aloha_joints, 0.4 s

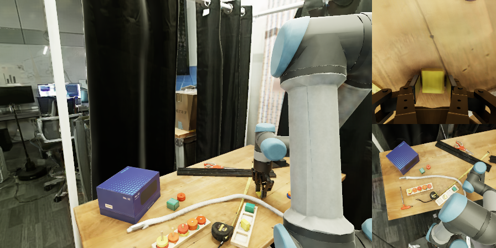R joints -232 -71 123 -142 -90 69, 400 -292 24, 0 0 -100, -86 51 0, 36. Camera 53 473 536, 71 -66 -25, -69 -73 -3
[-4.045, -1.237, 2.153, -2.483, -1.569, 1.197, 0.42]

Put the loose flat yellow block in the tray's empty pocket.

[-4.045, -1.243, 2.153, -2.475, -1.570, 1.197, 0.00]
